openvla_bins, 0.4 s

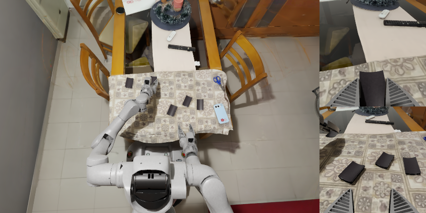R 166 133 1250, -5 -60 80, 100 -6 2, 64. L -50 -195 1399, 18 -53 83, 98 14 -12, 43. Camera 1333, -1 -31 -95

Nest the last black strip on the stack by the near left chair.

128 128 128 128 128 128 139 40 125 130 126 120 131 77
